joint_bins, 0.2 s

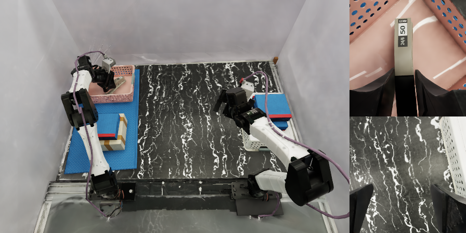R joints 22 69 47 -20 19 37, 323 -208 154, 77 -4 -63, -26 -93 -25, 90. L joints 15 142 122 -42 36 43, 567 379 59, 55 -45 -70, -61 -79 4, 26. Camera -200 -12 960, 52 4 -85, 0 -100 -5

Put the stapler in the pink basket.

128 128 128 128 128 128 255 128 128 124 133 128 128 35
